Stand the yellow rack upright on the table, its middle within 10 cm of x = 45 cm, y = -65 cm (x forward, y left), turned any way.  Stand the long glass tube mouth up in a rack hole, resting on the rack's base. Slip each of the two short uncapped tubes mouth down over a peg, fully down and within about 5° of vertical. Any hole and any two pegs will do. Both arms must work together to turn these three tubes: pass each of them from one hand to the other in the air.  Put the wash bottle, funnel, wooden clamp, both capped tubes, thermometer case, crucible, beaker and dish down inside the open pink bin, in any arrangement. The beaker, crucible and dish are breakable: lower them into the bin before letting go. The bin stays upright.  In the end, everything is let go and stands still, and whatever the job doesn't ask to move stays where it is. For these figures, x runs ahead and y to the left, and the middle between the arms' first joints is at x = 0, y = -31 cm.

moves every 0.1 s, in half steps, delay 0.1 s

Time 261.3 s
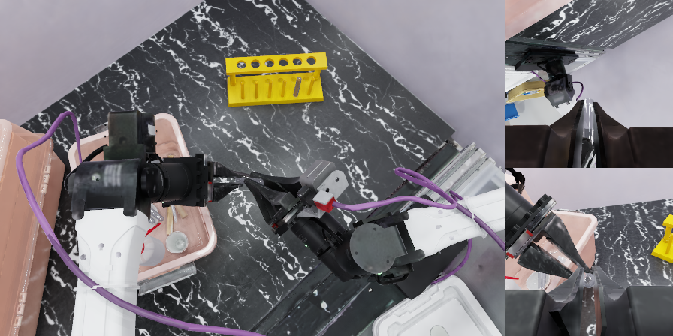C573 R499631286431494572570517569011 L494644288556579525502469595010

R502500501500500500491
R502500501500500500491
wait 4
L500498500500500500529
L500500500500500500529
L500498500500500500525
hold
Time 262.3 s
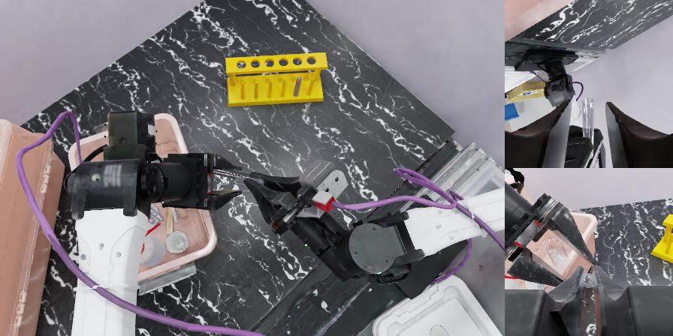C573 R499631287431494572570517569011 L493645288556579525502469595037

hold
hold
hold
L482482493
L465466489
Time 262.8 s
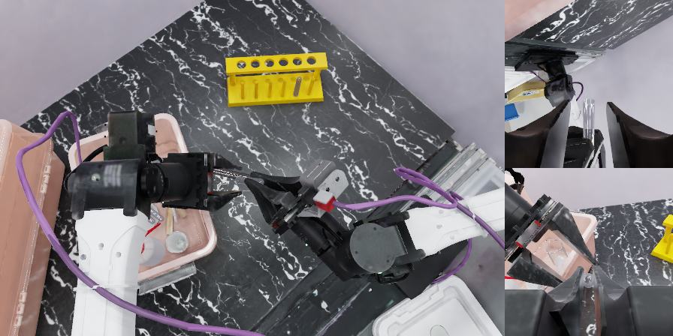C573 R500631287431494572570517569011 L493644288555579525501469595038

L450462494505496510500
L445468500507494519500
L461488509507490532500
L473496519508486543500
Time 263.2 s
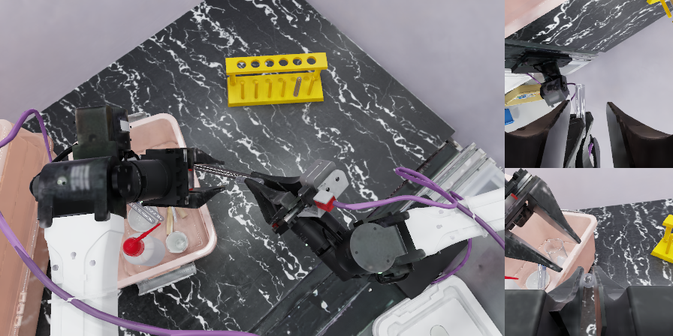C573 R500631287431494572570517569011 L486638289551581530498466594038

R512506520498504496491 L478502529509482547500
R523512541496506489491 L480502533511478552500
R521520568494510482491 L487500536512478547505
R512528579492510475491 L485496542516478546505
